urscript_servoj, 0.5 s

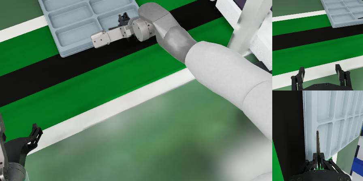R joints 65 7 -65 -19 -26 9 29, 738 -196 86, 69 3 -73, 73 2 69, 7. L joints 5 22 3 -125 -37 59 15, 474 205 195, 82 -17 -55, -18 -98 4, 72. Camera 129 63 873, 41 -21 -88, -46 -89 0
servoj([1.1302, 0.1153, -1.1287, -0.3296, -0.4593, 0.1528, 0.5047]) # right
rq_move(229) # right
servoj([0.0837, 0.3773, 0.0521, -2.1888, -0.6420, 1.0361, 0.2648]) # left
rq_move(0) # left

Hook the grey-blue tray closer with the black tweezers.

servoj([1.1890, 0.1308, -1.1428, -0.3660, -0.4463, 0.1665, 0.7604]) # right
rq_move(255) # right
